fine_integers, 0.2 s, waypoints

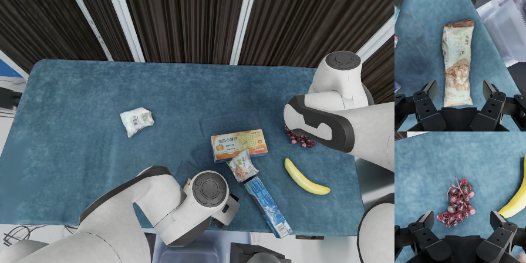R 501 -376 136, -4 -22 -98, -98 18 0, 85. L 214 -28 89, 2 2 -100, -88 48 -1, 70. Camera 145 -21 868, 37 5 -93, 11 -99 -1
50116,-37572,13577,19012,-22764,2113,8478,21400,-2776,8936,-15884,26739,110,6963

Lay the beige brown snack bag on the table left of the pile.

50122,-37545,13487,19007,-22758,2146,8500,21122,-3569,4162,-16456,26773,8,6963
